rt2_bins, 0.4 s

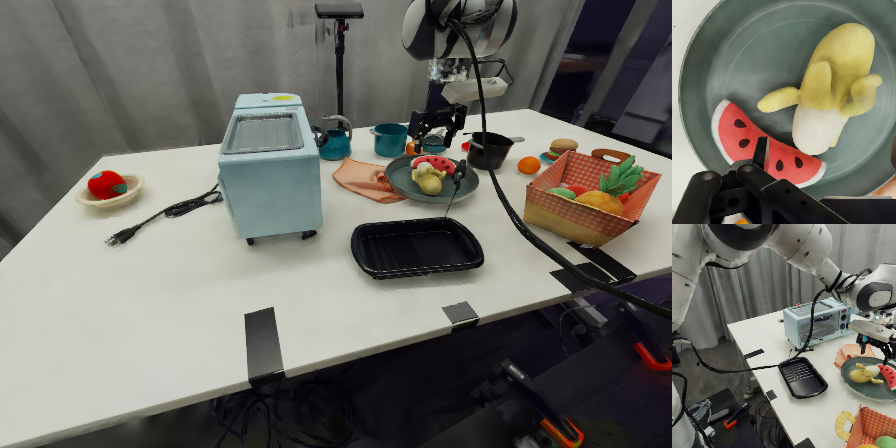R 673 -104 108, 0 0 -100, 5 100 0, 88. Camera 147 390 407, 72 -30 -62, -40 -92 -2

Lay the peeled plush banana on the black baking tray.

0 121 134 128 128 128 105 0
